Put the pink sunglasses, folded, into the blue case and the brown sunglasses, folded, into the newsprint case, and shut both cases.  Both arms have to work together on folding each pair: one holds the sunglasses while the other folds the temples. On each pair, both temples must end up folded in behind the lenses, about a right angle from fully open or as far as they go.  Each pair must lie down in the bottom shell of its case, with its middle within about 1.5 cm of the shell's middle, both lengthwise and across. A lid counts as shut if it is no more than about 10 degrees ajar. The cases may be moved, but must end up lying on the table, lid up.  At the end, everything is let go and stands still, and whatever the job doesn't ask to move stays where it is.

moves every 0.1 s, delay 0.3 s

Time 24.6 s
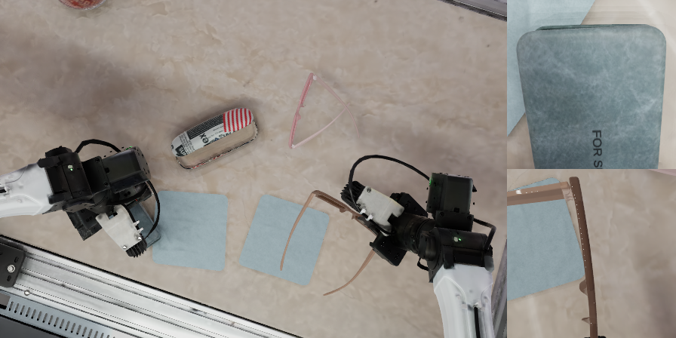C582 R546756263450582528559509580003 L443775266511599487417501444093

R437460561507512546497 L500501498
R436461557504507547497
R434458555501499548497
R432449555500494549497
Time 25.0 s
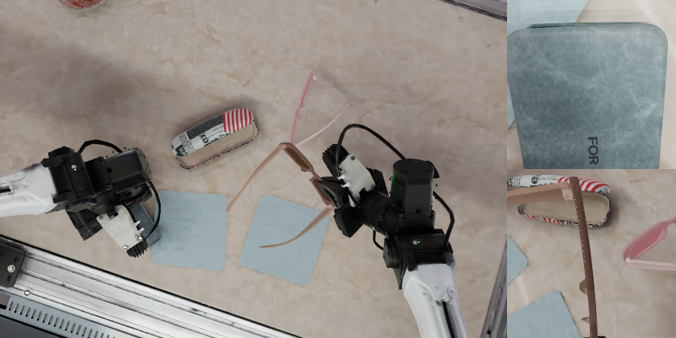C582 R528752278436561546571525566003 L442777266509599486417500444093

R431438556500487547497
R433434551500483544497
R447439536500483535497
R460447523501484527497
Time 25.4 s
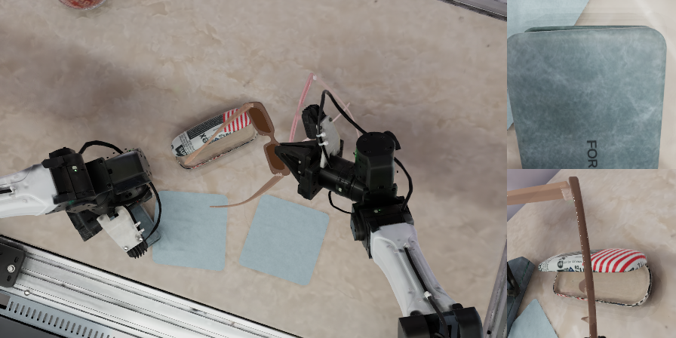C582 R509752294418536544557557560003 L442777266509599486417499444093

R478458507502489518497
R489465502504494512497
R496473497505497507497
R497478498506499505497
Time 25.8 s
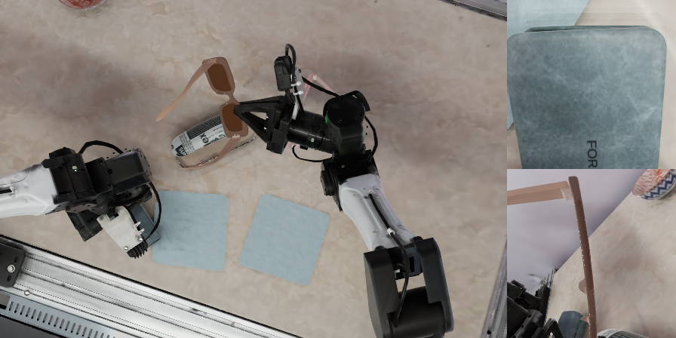C582 R494743307405510531528574561003 L442777266509599486417499444093

R498480499506499504497
R498481500507500504497
R498483500507500503497
R498486500506500502497
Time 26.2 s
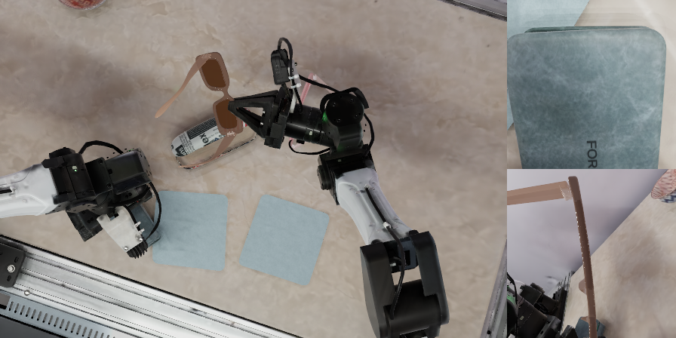C582 R492740307404505528521577561003 L442777266509599486417499444093

R499489500505500501497
R500492501504501501498
R501494501
R501495501
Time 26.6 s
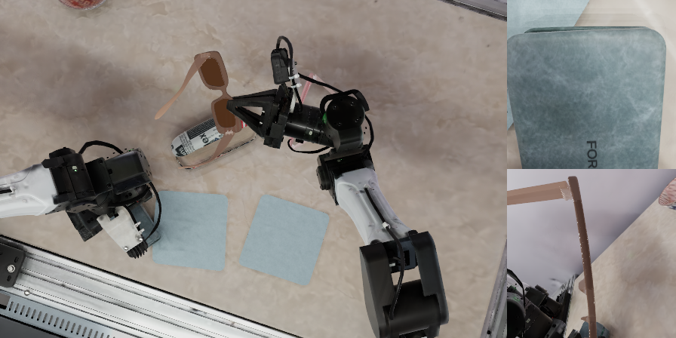C582 R492737307404502527519575563003 L442777266509599486417499444093

R501497501
R501498501
hold
hold
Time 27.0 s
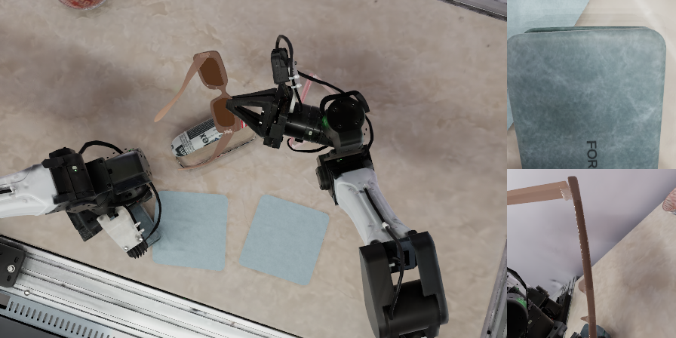C582 R492736307404500527518573566003 L442777266509599486417499444093

hold
L500500501500500500467
L500500501500500500467
L500500501500500500478
L500500501500500500495
L500500501500500500495
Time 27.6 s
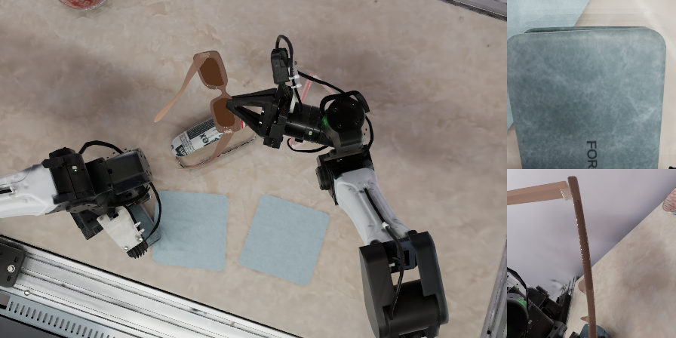C582 R492736307404500527518573566003 L442777266509599486417499444074

L500500501500500500495
L500498500504500495505
L500496500507500490500
L498493499514500480500
R500502500 L497490499520499472500
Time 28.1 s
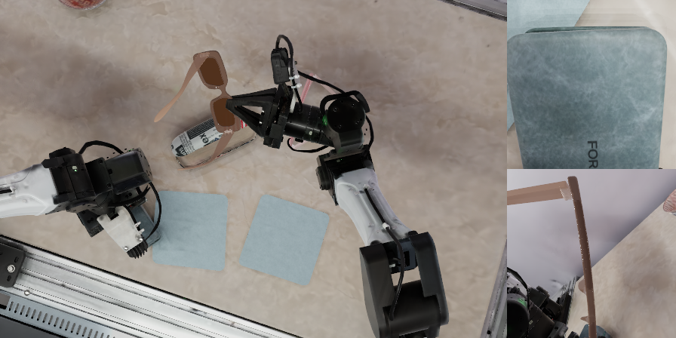C582 R492736307404500527518573566003 L442777266509599486417499444066

R500502500 L499489500524498466500
L502487503526497463500
L508488508523496467500
L509490510520495473500
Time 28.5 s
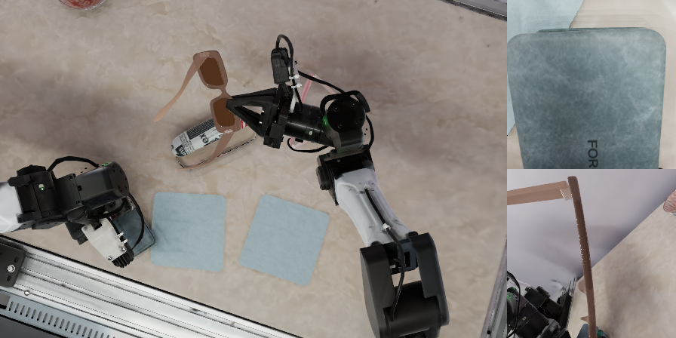C582 R492735307404500527518573566003 L439775263527596496418520446066

L511493511513495483500
L510495511509495489500
L508496511506495494526
L506497510504495495526
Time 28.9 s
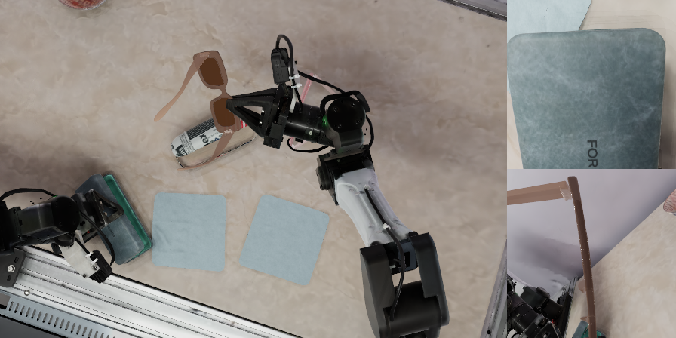C582 R492735307404500527518573566003 L438773262554583512429553454066

L505498508504496496520
L504499507503497497500
L502500505502497499500
L502500503
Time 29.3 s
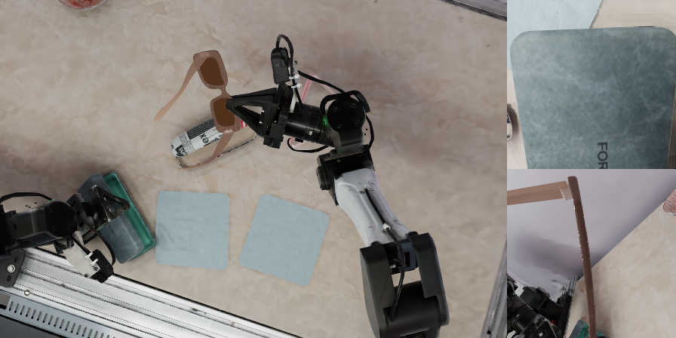C582 R492735307404500527519573566003 L440772263559579516433559455091

L496493500
L490485497
L480470493499500499495
L470458490498500500495
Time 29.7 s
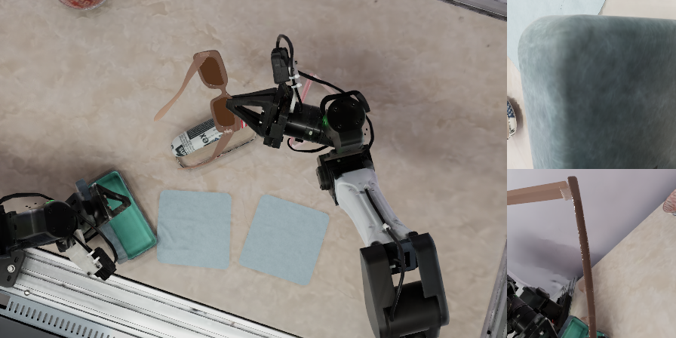C582 R492735307404500527519573566003 L440772264559578519434560455091

L479454493489497499480
L491455497480495498483
L509464503467491496473
L522473504458490494484
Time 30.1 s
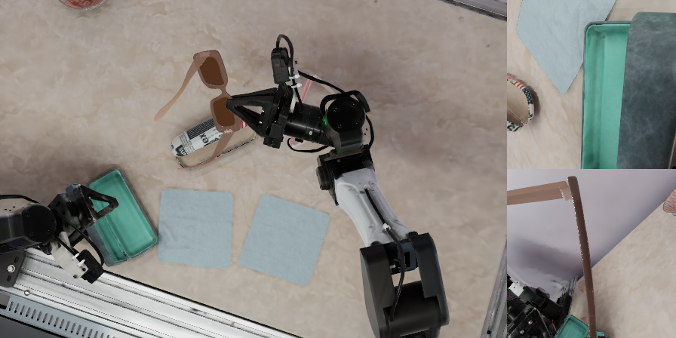C582 R492735307404500527519573566003 L437762263564574520439565455084

L533474501452491489474
L541470498450492484484
L546465499450491480473
L550459501451490476483
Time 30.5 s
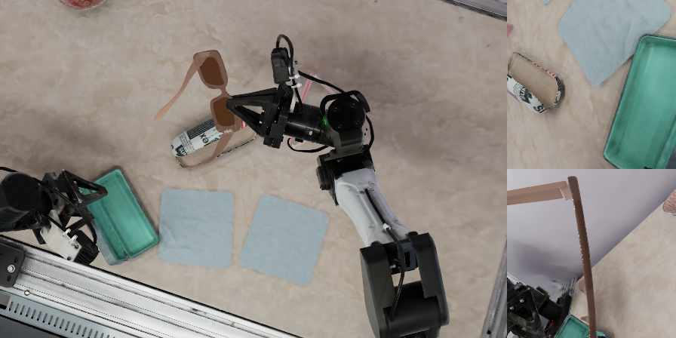C582 R492735307404500527519573566003 L439752268566575511450554432053

L552460503452489475475
L551462505452489475485
L549464507454489476486
L547466509456489476500
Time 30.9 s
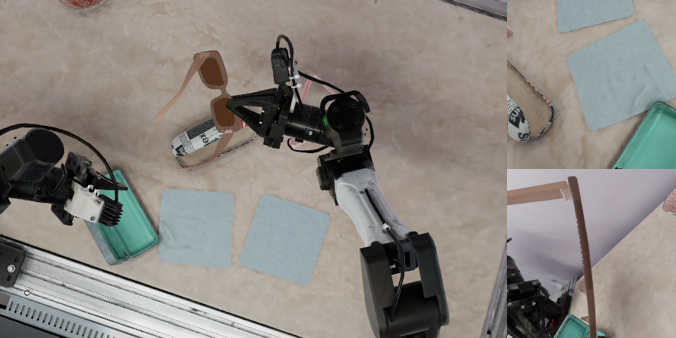C582 R492736307404500527519573565003 L451749271574567489468521408021

L543471509458490478494
L539477509460490479500
L535482509462491481500
L534482509464491481500
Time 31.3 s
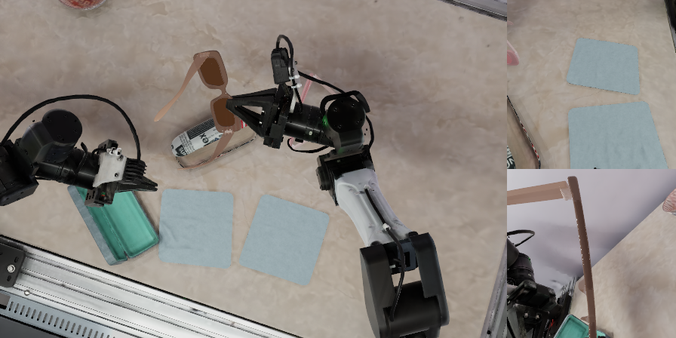C582 R492736307404500527519573565003 L465744274587545479484484402000

L533483510465491480500
L533484509466491480500
L528486508472491482500
L522484509477492484500
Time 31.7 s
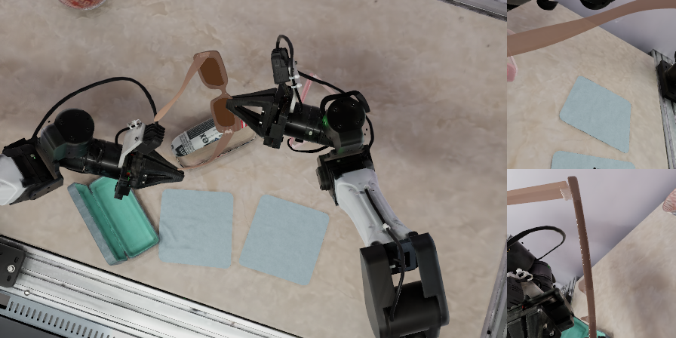C582 R492736307404500527519573565003 L476745278594525479494451413000

L514477508487494486500
L508475507494496489500
L505477506499498492500
L504482503501500494500
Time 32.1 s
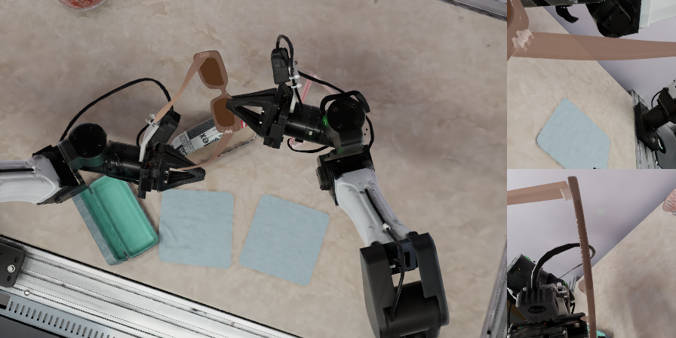C582 R492736307404500527519573565003 L483748280598510483495427431000

L504486502502500496500
L504487502503500496500
L504489502503500497500
L504490501503501497500
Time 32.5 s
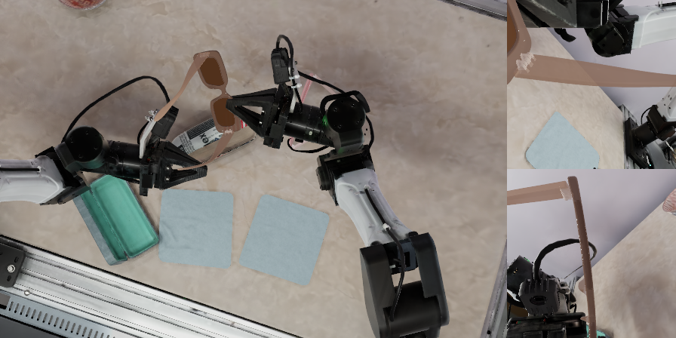C582 R492736307404500527519573565003 L484745281599504485493424435000

L502493500
L501496500
hold
hold
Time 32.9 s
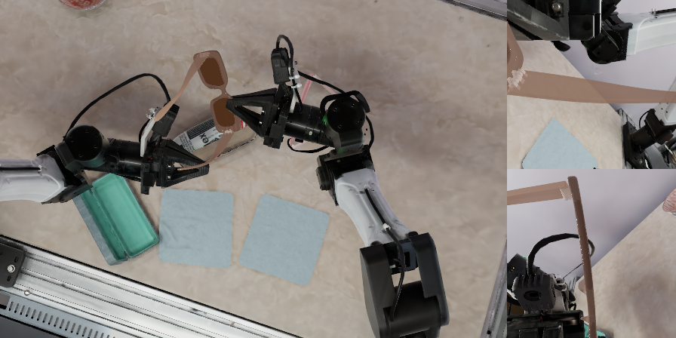C582 R492736307404500527519573565003 L485743282599502486492425434000

hold
L508499498
L516499498
L525497498
L529502500
L516500512498499505500
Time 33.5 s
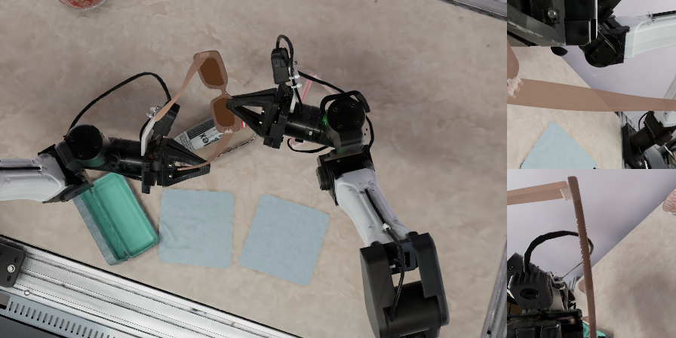C582 R492736307404500527519573565003 L486741281599500485490426433000

L501496522497498507500
L489487534496498508500
L482475542497498506500
L485470548499499504500
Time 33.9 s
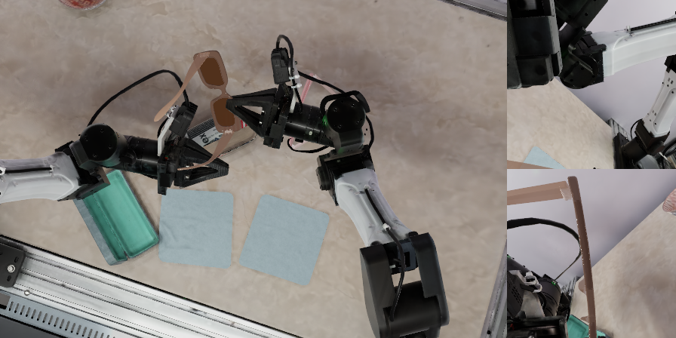C582 R492736307404500527519573565003 L494735280598496482485429432000

L489478548499500503500
L497499542498502505500
R498502496499497499497 L502509540498501504500
R495503492499494499497 L505513540
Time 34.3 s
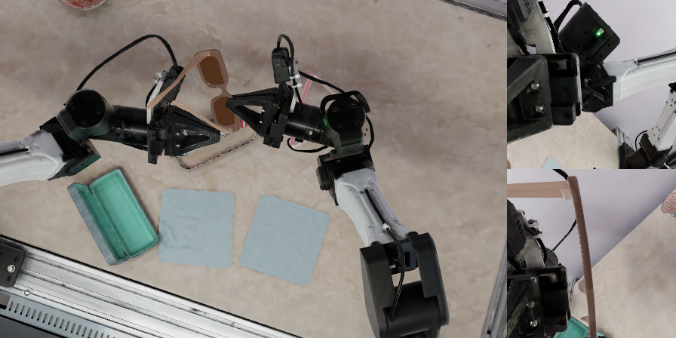C582 R492735308404500529520573565003 L490726293599498485489428432000

R493502491500494499497 L505517536498499503500
R497500497 L494521520496501504500
R501499502 L484520510496501505500
R503499505 L464508508496501505500
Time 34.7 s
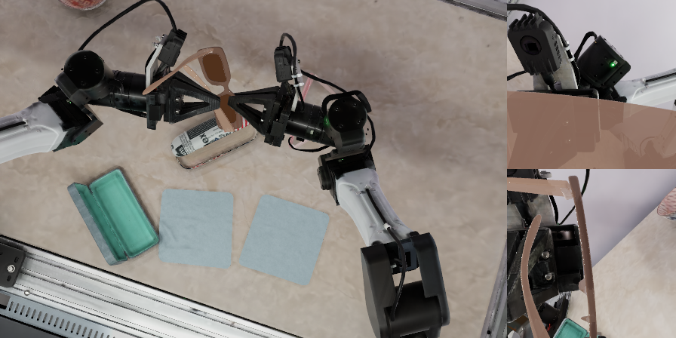C582 R492736308404500528520574565003 L491723305599498485488429431000

R503499506 L448498509496501505500
R503498505 L445474517497501504500
R503498505 L450452523498502503500
R502498505 L475454520498503503500
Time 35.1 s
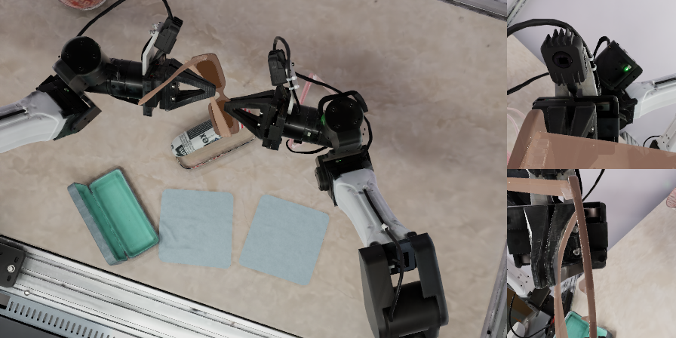C582 R491736306403501525518573566003 L487725310599500485489428432000

R501498504 L496464515496504504500
R500498503 L519489503493503505500
R500498502 L532510495491503506500
R501499503 L533530484491502506500
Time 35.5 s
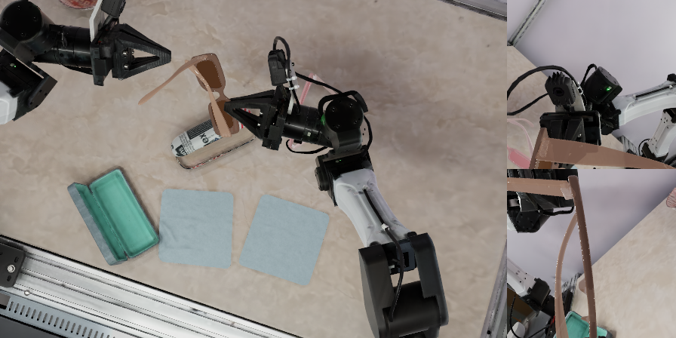C582 R491736306403501525518573566003 L473708319599498487489431428000

R501499502 L528544480491500507500
R500499502 L521556479491497506500
L518562478493496505500
L518562486494496504500
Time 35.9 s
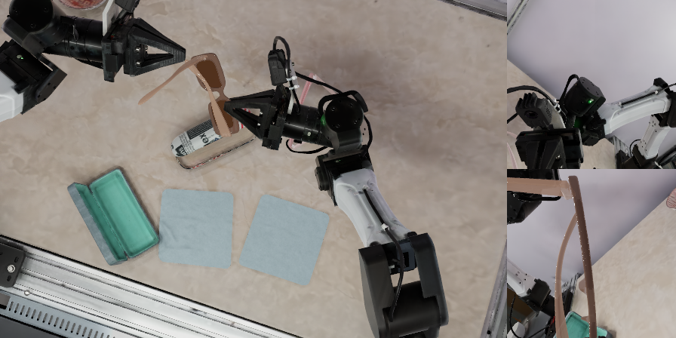C582 R491736306403501525518573566003 L481702315598497481484432429000

L519559496495496503500
L515550506496496503500
L510543510496496503500
L505532507496496503500
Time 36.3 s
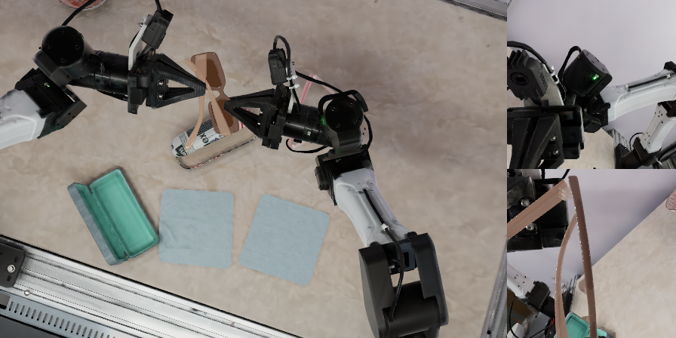C582 R491736306403500526518573566003 L487714306598499480486429431000

L502523505496497503500
L501520503496497503500
L500520502495498504500
L500521502495498504500
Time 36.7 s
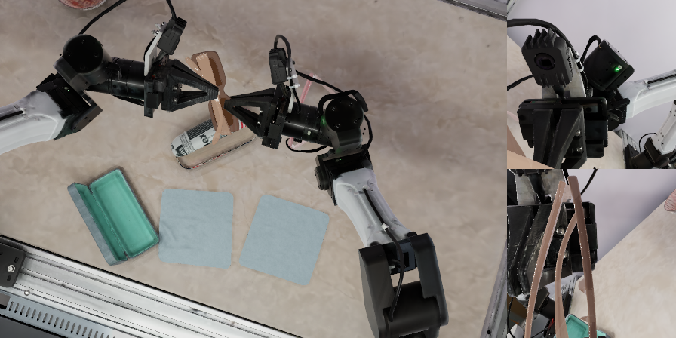C582 R491735307404500527518573566003 L490722308598499482487429431000

L500522502495498504500
L500521501495499504500
L500518501495499504500
L500510501497499503500
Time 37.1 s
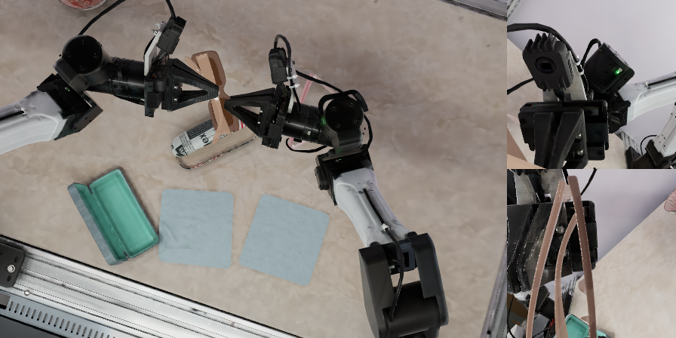C582 R491735307404500527518573566003 L490722308599499483487429430000

L500503500
L500502501
L500502501
L499502501
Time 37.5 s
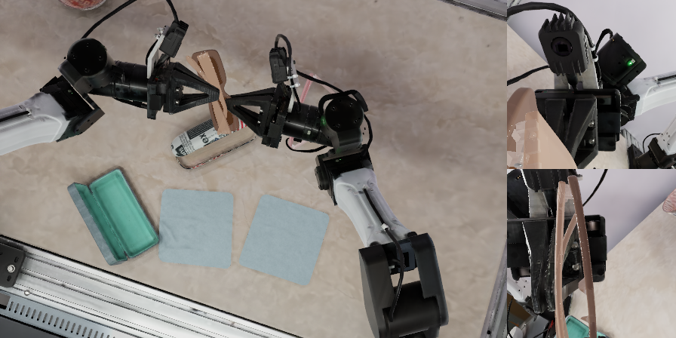C582 R491735307404500527519573565003 L490726308599501484489427432000

L499502501
hold
hold
hold
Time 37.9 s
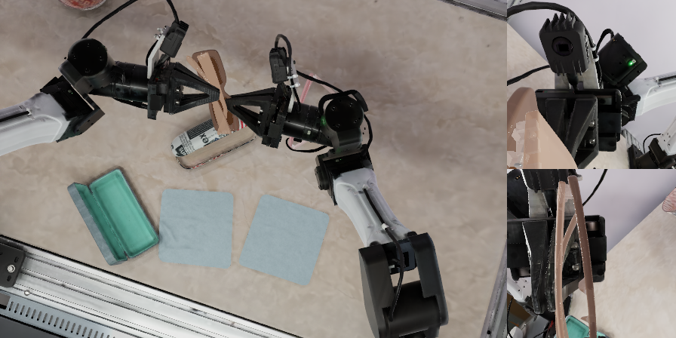C582 R491736307404501527519574565003 L490727308599501484490427433000

hold
hold
hold
hold
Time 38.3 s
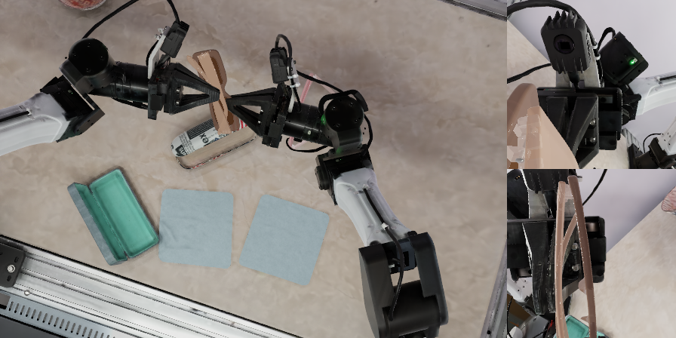C582 R491736307404501528519574565003 L490727308599502484491426433000

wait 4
L492499501
L484498502
L475502501505502501500
L469503502510503501500
R501496498505502498497 L477508498522507502500
R502493497509504496497 L488512489532513503500
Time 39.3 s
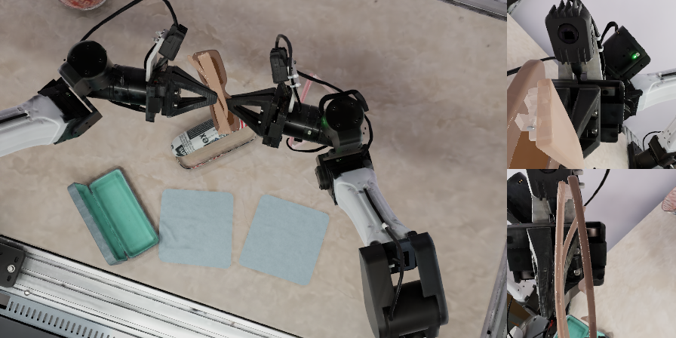C582 R491736307404500527519573565003 L488729308599504485493425435000

R504488491521506490497 L500517482539518503500
R506483486530509486497 L504521479543521503500
R507482482537510481497 L508520481544524500500
R507486483542511479497 L510521481545527498500
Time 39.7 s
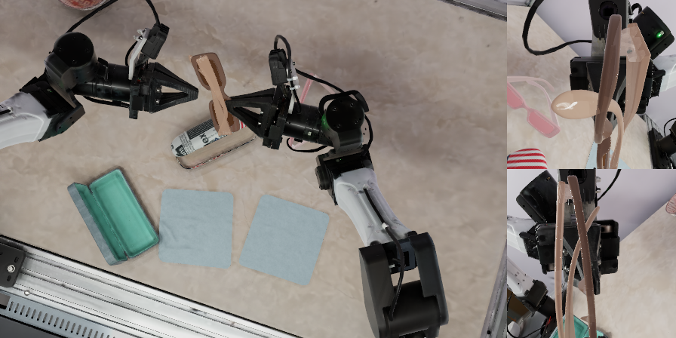C582 R491735306403500526519569570003 L481737310598513486499433426000

R506499484542511476497 L511526481543529497500
R506512485541511473497 L510532481540530496500
R507522485539510471497 L508527482533527495500
R507525485539509469497 L507518483526524493500
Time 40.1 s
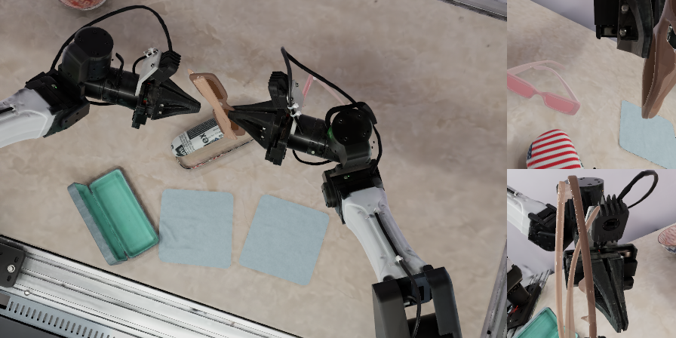C582 R493727300405502531530536588003 L481745306594526477488463408000

R508527485539507468497 L505505487518519492500
R509530485539506467497 L506496491511514492500
R509537484538504465497 L507490493507511492500
R510542483538502464497 L508489494504509492500
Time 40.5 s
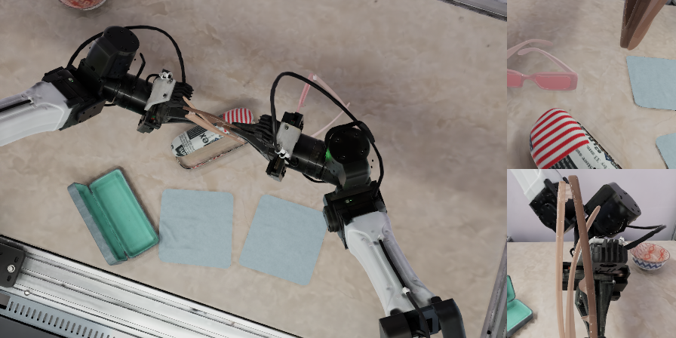C582 R494729294409510539539490592003 L482756303588537469471489405000

R509546483537500463497 L508488495502508492500
R510548483537499462497 L509488495502508492500
R510552484536498462497 L508489495501507493500
R510555484535497462497 L505492495500506495500
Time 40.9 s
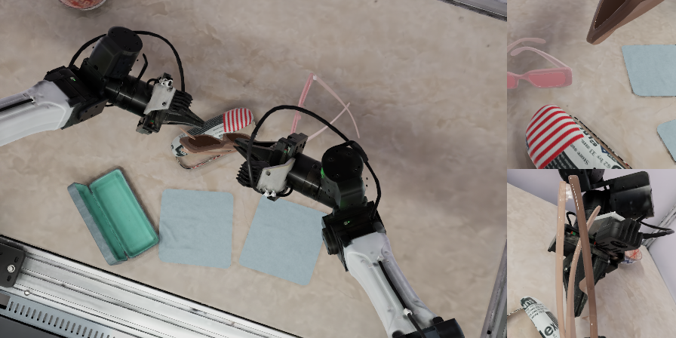C582 R495737289414519546530446579003 L481757302586538467466495406000

R506555494530497467497 L502494497500504496500
R503555503525497473497 L501496499
R500549512516499482497
R500545513508501488497
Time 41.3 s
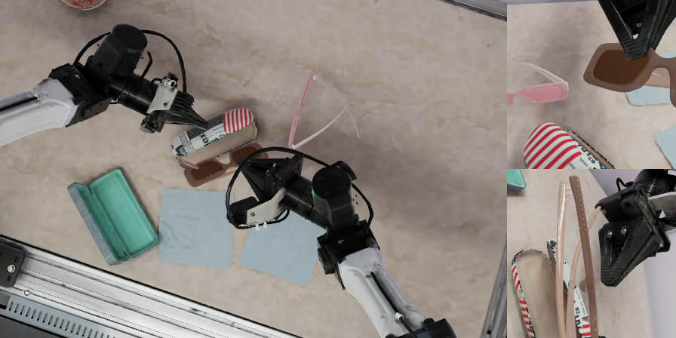C582 R497751284419531550504418557003 L483755301586534462460498408000

R500526509505502493497 L500501502
R500510508504503496497 L500502502
R499501507504503498497 L500502502
R499501505502503499497 L499501502
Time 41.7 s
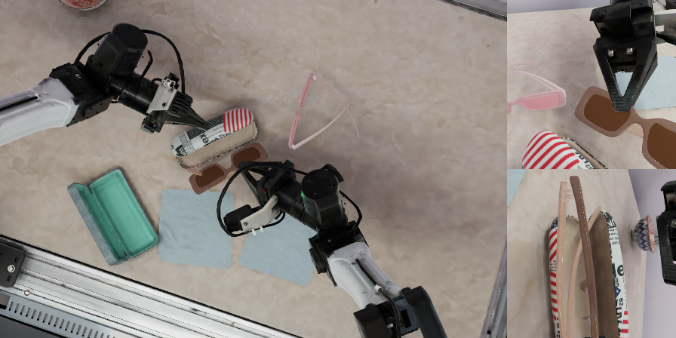C582 R497765285423537552487411544003 L484753300586532461459499409000

R500503504 L499501501
R500505503
R501506502
R501505502
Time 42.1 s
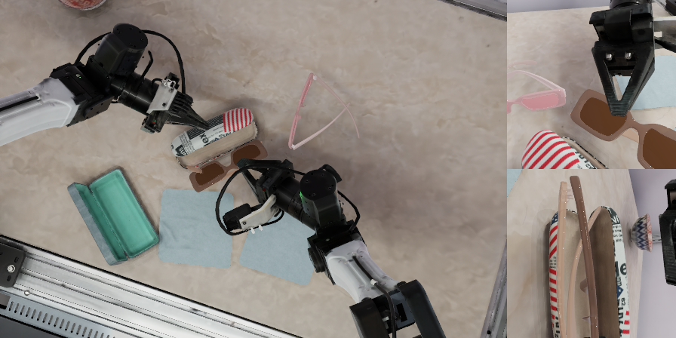C582 R496765286424536554486410540003 L484754300586532460459499409000

R501504501
hold
hold
hold
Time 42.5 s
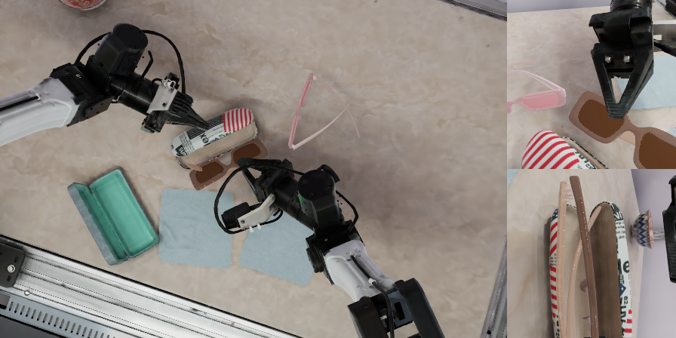C582 R496766287425537555486410541003 L484754300586532460459499409000

hold
R497503505497500499497
R494505511495501498497
R489508522493501498497
R486513527492502498497
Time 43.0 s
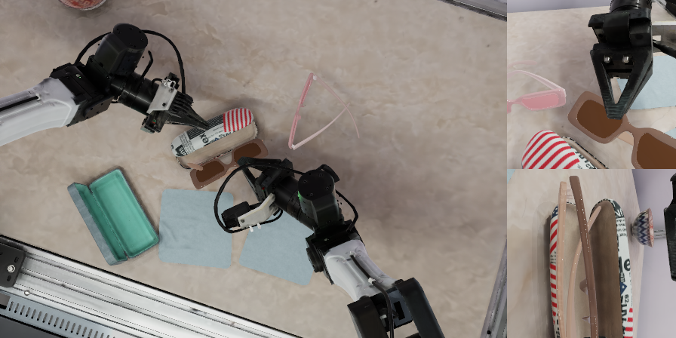C582 R497766287426537556486410541003 L484754300586532461459499409000

R489520524492501498497
R492524517493501498497
R497523507494501498497
R499518503495501498497
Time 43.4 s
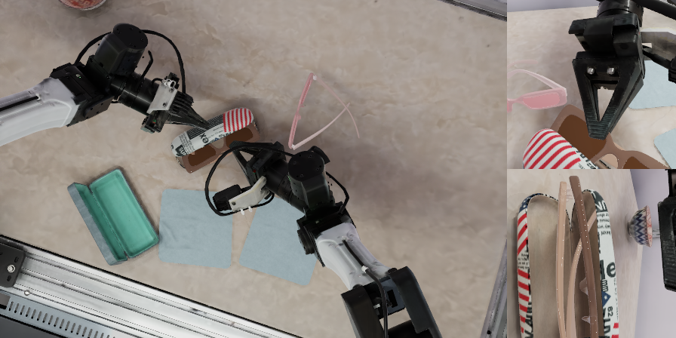C582 R492766296426538556486410542003 L484754300586533461459499409000

R500510500497501499497
R500504500
R500503499
R500502499
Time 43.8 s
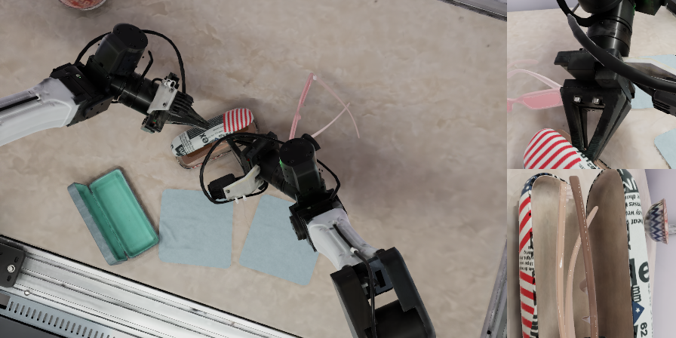C582 R491772299427541554484412545003 L484754300586533461459499409000

R500502499
R501502499
R501502499
R501502499
R501502499
R501502499
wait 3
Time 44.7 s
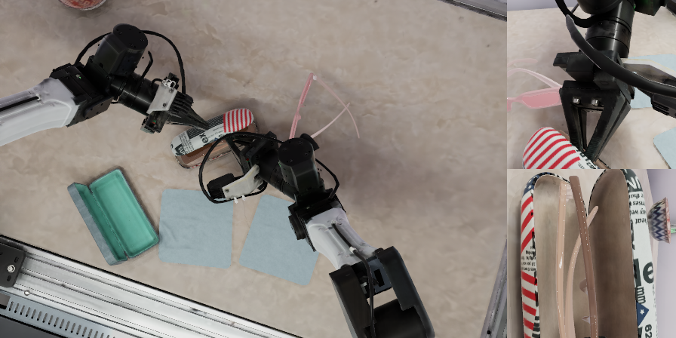C582 R491772299427542555485413546003 L484754300586533461459499409000

hold
R500500500500500500514
R500500500500500500509
R500500500500500500508
hold
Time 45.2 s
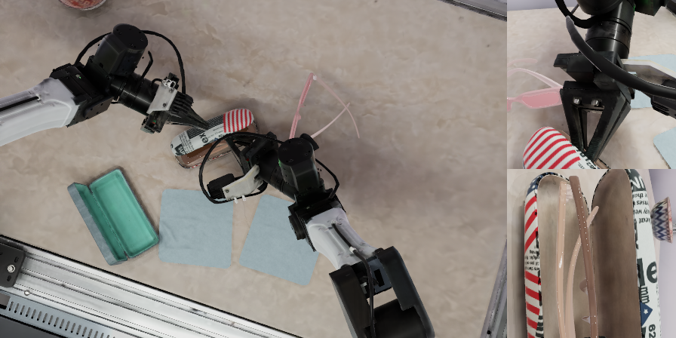C582 R491772299427542554485413547003 L484754300586533461459499409000

hold
hold
hold
R503498498
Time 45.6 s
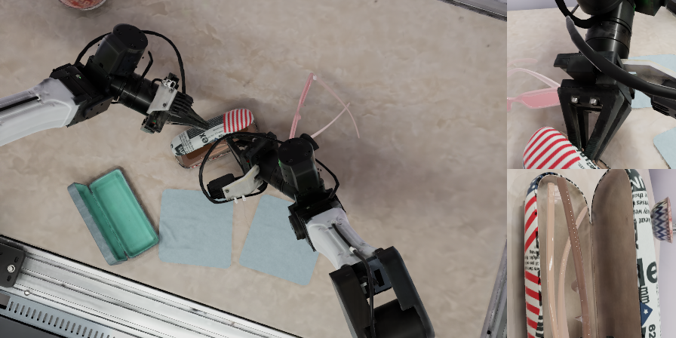C582 R491772299427542554485413547012 L484754300586533461459499409000

R505496496
R510489486
R514482476
R514477470
R511470473
R506475484503499501500
R505487490
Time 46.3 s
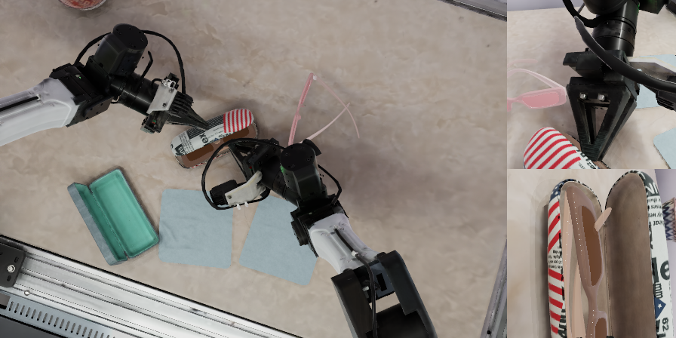C582 R493773295428544553484414549012 L484754300586533461459499409000

R504496493
R504499494
R504498494
R503497495
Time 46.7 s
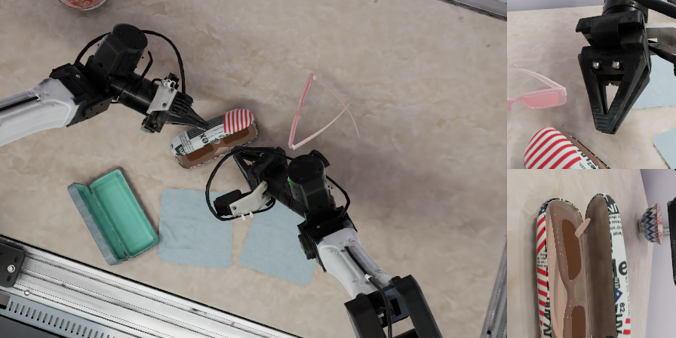C582 R494766291427542554485413546012 L484754300586533461459499409000

R501495497
R499494499
R499497499
hold
